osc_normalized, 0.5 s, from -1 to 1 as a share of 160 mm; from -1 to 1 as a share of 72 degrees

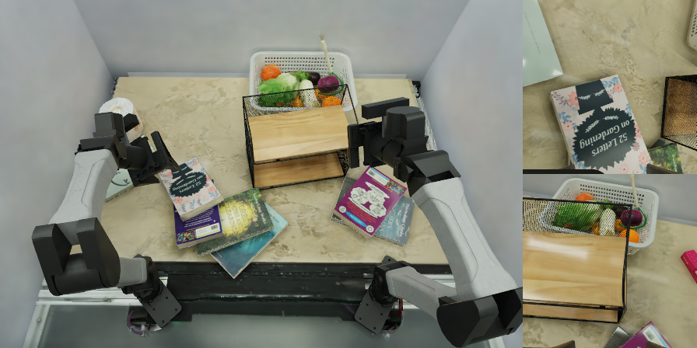R 294 -236 244, 75 18 -64, 24 -97 2, 74. L 278 274 140, 44 -34 -83, 26 -84 48, 74. Camera -158 14 939, 49 0 -87, 1 -100 1

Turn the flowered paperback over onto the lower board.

[-0.001, 0.010, 0.001, -0.002, -0.001, 0.007, -0.99, 0.019, 0.179, -0.277, -0.236, 0.115, 0.240, -1.00]
